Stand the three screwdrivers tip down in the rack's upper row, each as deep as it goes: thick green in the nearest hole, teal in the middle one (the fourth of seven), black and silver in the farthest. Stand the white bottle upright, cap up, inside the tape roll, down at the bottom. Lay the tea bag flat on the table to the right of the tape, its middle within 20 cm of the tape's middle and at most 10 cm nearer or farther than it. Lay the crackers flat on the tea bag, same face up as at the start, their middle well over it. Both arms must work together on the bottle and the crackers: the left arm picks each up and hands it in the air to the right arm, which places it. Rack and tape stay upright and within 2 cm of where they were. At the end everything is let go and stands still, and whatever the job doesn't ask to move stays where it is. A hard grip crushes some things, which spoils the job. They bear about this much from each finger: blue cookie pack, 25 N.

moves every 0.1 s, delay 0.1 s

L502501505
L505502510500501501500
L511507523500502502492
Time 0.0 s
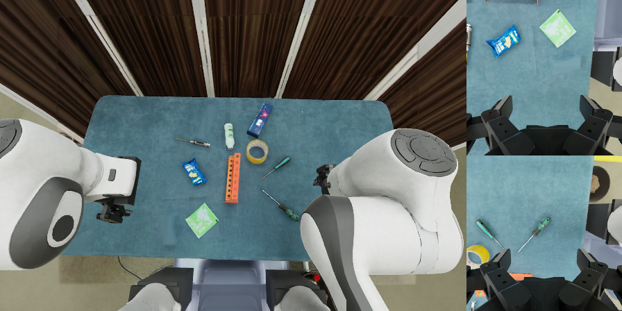C570 R556642267501600496500496400085e555553153 L433637273502600500499500400085e429553155

L517513535500503503492
L516514532500502503494
L518520536499502504491
L519523539499502504491
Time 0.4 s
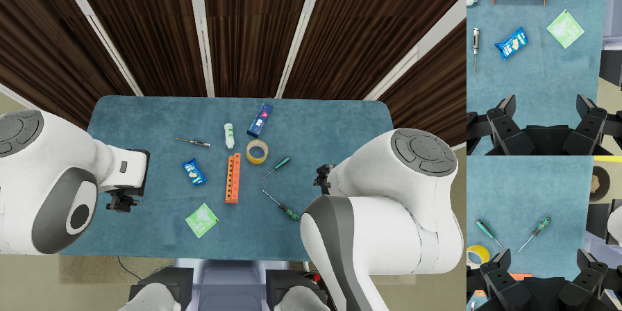C570 R556642267501600496500496400085e555553153 L436639279500600502496502400076e430551160

L519525542499502504494
L520528543499502505492
L519531544499502505492
L519532543499502505492
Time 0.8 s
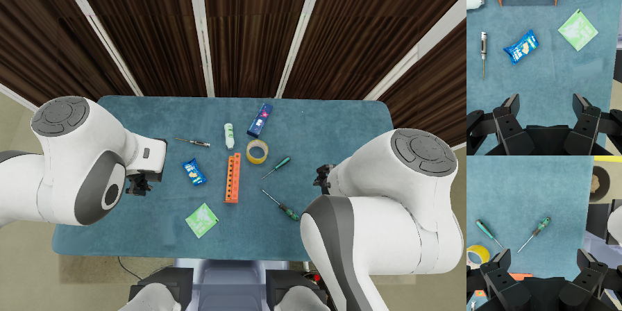C570 R556642267501600496500496400085e555553153 L442645289497600503493503400064e431547173

L519534543499503505491
L519536543499503505491
L519536542499502505494
L519538541499502505493
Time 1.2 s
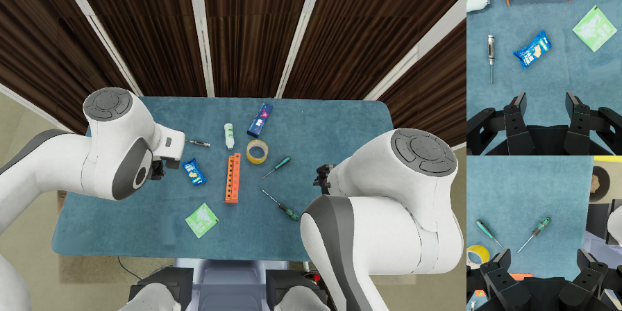C570 R556642267501600496500496400085e555553153 L447653299493600503489503401050e433546188

L519538541499502505493
L519538541500502505493
L519539541500502505500
L519540540500502505500
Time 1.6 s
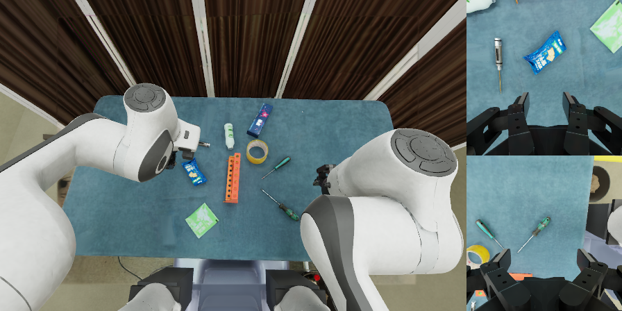C570 R556642267501600496500496400085e555553153 L451663309488599504486502401043e435547203

L519541540500502504500
L519542540500503504500
L519543540500503504500
L518542539500502504500
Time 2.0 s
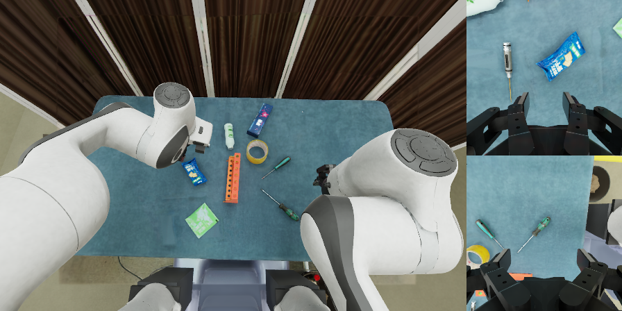C570 R556642267501600496500496400085e555553153 L456673318484599504482501402043e436551218

L518543539500502504500
L517543539500502504500
L515542538501502504500
L511533531501501503500
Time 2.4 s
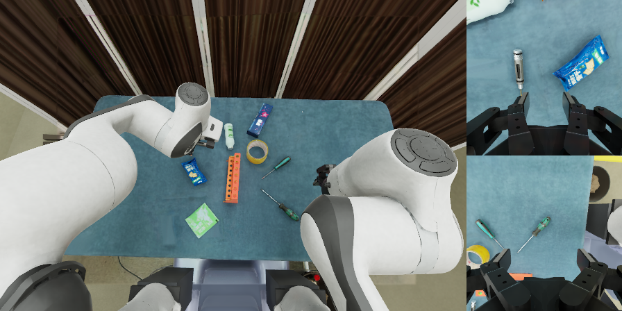C570 R556642267501600496500496400085e555553153 L461683327480598504479500402043e439557231

L508530528501501503500
L506525525501501503500
L505522523501501503500
L505520520501500503500
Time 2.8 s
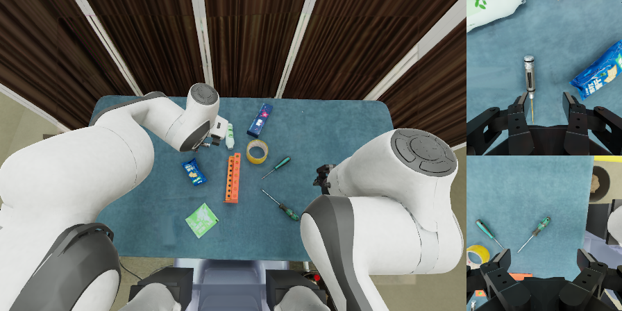C570 R556642267501600496500496400085e555553153 L463691333478597505477499403043e441563239

L504518518
L503516515
L502515514501500502500
L501514512
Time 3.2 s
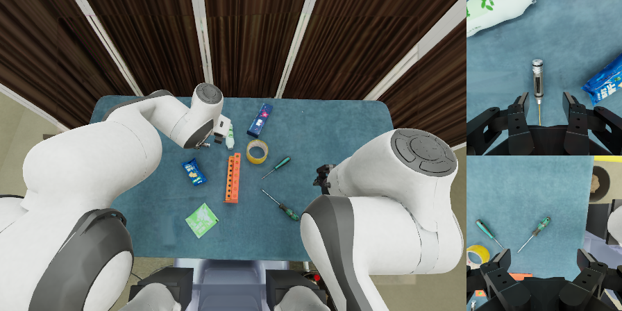C570 R556642267501600496500496400085e555553153 L465695337477597505476499403043e442566243

L501514512501500503500
L501513512501500503500
L501511510
L501509508
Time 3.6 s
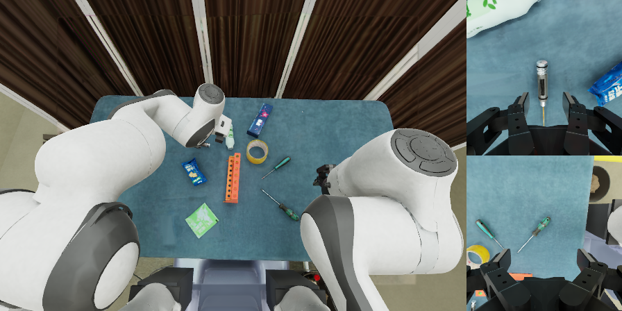C570 R556642267501600496500496400085e555553153 L465697339476597505476499403043e443568245

L500507506
L499506505
L499505505
L499505504
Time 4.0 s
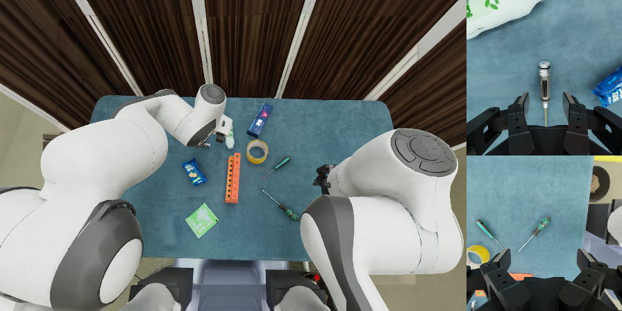C570 R556642267501600496500496400085e555553153 L465698339476597506476499403043e443569246

L500504503
L500502501
hold
hold
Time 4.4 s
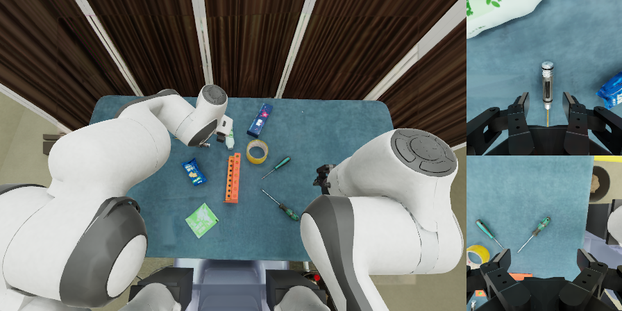C570 R556642267501600496500496400085e555553153 L465699340475597506476500403043e444570247

L499498499
L499498499
L499499499
L499499498
L499499498
L500499498
L500499498
L498502498
L497504498
L495512498500499500500
L493519498
L495518498
L496521499
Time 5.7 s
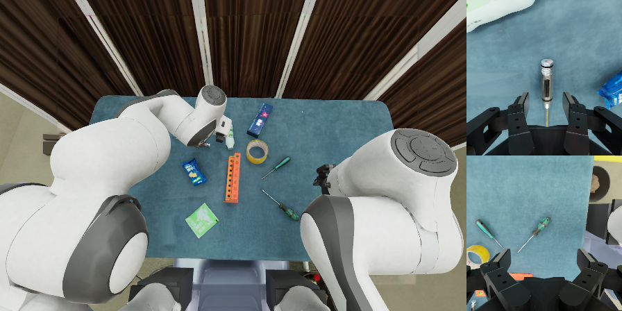C570 R556642267501600496500496400085e555553153 L463701340474596505477499403043e444571248

L498520501
L499519503
L500517504502500498500
L500516504502500498500
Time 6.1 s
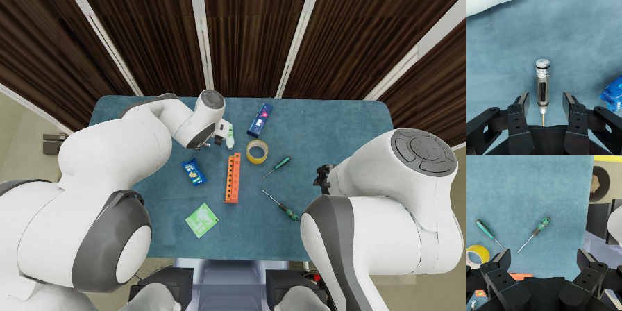C570 R556642267501600496500496400085e555553153 L462705339473596504477497403043e444573250

L501515505502500498500
L501514505502500498500
L502513506503500498500
L502511506503500498500
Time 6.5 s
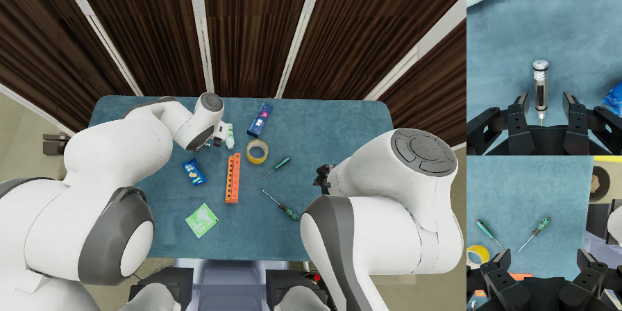C570 R556642267501600496500496400085e555553153 L461708339473596503478497403043e444574251

L503510506503500498500
L503508506502501498500
L504506506502501498500
L504505506502501498500
